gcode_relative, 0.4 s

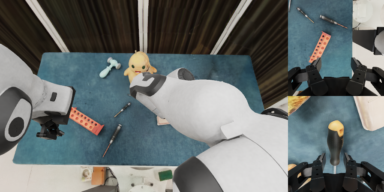R 513 -24 26, 10 33 -94, -96 29 0, 38. L 320 253 292, -5 0 -100, -100 0 5, 62. Camera 194 -9 831, 39 2 -92, 6 -100 0

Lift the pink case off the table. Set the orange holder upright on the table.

T1 G91 G1 X1.1 Y0.8 Z0.7 A0.0 B-0.1 C0.0 S68.4
T2 G91 G1 X0.0 Y0.0 Z0.0 A0.0 B0.0 C0.0 S52.0
